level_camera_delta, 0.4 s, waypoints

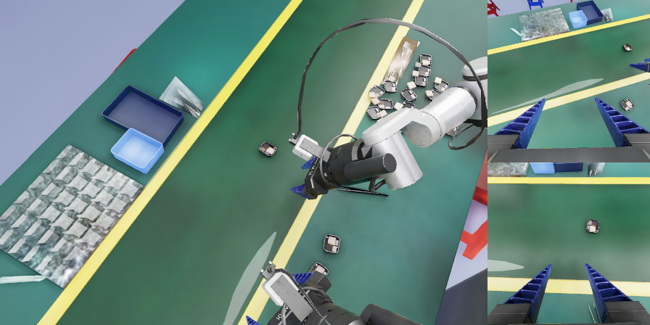R 134 857 461, -55 79 27, 45 0 89, 69. L 45 754 152, -50 71 49, 70 0 71, 103. Camera 925, 0 86 51, 100 0 0

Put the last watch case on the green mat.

R476505548500507499501 L500500500500500500501
